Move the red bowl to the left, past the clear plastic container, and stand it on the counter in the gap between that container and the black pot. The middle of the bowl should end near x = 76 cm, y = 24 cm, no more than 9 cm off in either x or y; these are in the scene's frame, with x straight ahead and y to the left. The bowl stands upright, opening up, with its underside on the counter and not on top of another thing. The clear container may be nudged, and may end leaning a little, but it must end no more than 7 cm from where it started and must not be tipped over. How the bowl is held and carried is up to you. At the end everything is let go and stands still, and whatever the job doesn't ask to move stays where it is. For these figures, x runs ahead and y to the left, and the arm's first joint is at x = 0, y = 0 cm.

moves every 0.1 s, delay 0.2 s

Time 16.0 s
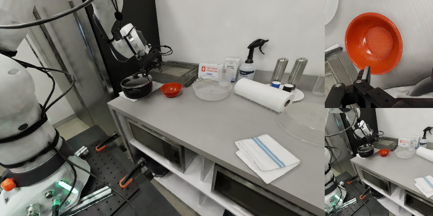C534 R480586474536593512414538466085e441464368

hold
hold
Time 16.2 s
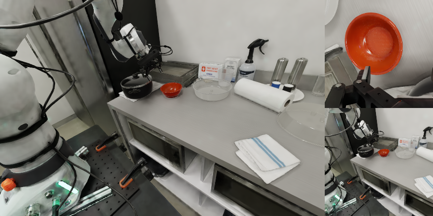C534 R480586474536593512414538466085e441464368

hold
hold
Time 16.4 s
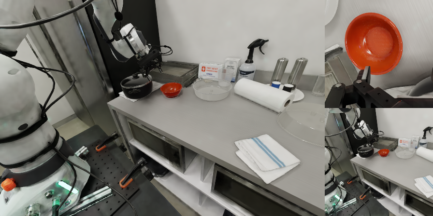C534 R480586474536593512414538466085e441464368

hold
hold
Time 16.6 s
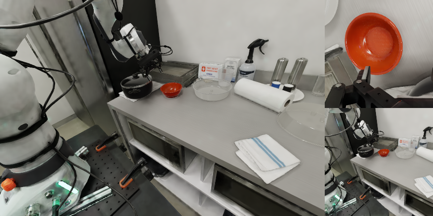C534 R480586474536593512414538466085e441464368

done
